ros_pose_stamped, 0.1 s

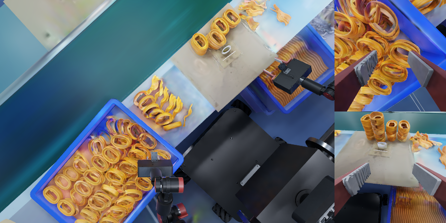R 308 -404 137, 77 0 -64, 1 -100 0, 70. L 416 278 170, 20 -8 -98, -72 -68 -9, 47. Camera 486 121 1530, 2 -3 -100, -73 -68 0
right_pose: {position: {x: 0.3083, y: -0.4035, z: 0.1367}, orientation: {x: -0.906, y: -0.003, z: -0.422, w: 0.001}}
right_gripper: {position: 0.0700}
left_pose: {position: {x: 0.4161, y: 0.2781, z: 0.1701}, orientation: {x: -0.911, y: 0.397, z: -0.106, w: 0.005}}
left_gripper: {position: 0.0472}

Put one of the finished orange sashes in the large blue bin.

right_pose: {position: {x: 0.3097, y: -0.4043, z: 0.1390}, orientation: {x: -0.906, y: -0.002, z: -0.422, w: 0.002}}
left_pose: {position: {x: 0.4236, y: 0.2426, z: 0.1738}, orientation: {x: -0.861, y: 0.500, z: -0.092, w: 0.004}}
left_gripper: {position: 0.0460}
